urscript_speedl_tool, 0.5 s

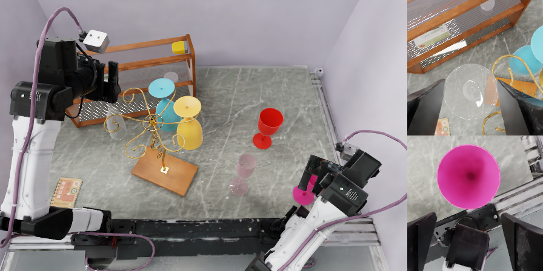R 354 761 281, 23 82 53, 92 0 -40, 89. L -254 565 494, 19 56 81, 97 5 -26, 71. Camera 949, 1 86 51, 100 -2 0

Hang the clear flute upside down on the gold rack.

speedl(in_tool([0.004, 0.001, 0.035, 0.01, -0.03, -0.01]), a=5) # right
rq_move(0) # right
speedl(in_tool([-0.013, 0.058, -0.014, -0.17, -0.01, 0.07]), a=5) # left
rq_move(94) # left
